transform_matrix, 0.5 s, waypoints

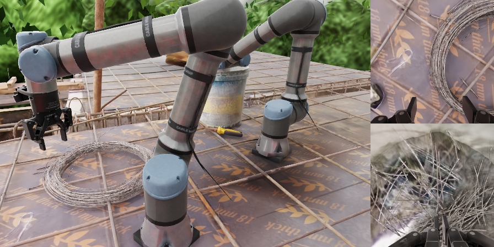R 412 -518 120, 0 0 -100, -98 -20 0, 9. L 360 472 235, 0 0 -100, 19 -98 0, 70. Camera -420 734 600, 62 -69 -38, -74 -67 0
right matrix: 0.199 -0.980 -0.001 0.412 -0.980 -0.199 0.003 -0.518 -0.003 0.000 -1.000 0.120; gripper: 0.009
left matrix: 0.981 0.192 0.004 0.360 0.192 -0.981 0.003 0.472 0.005 -0.002 -1.000 0.235; gripper: 0.070

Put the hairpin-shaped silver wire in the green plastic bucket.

right matrix: 0.199 -0.980 0.005 0.412 -0.980 -0.199 -0.003 -0.518 0.004 -0.004 -1.000 0.127; gripper: 0.035
left matrix: 0.981 0.193 0.005 0.360 0.193 -0.981 0.003 0.472 0.005 -0.002 -1.000 0.235
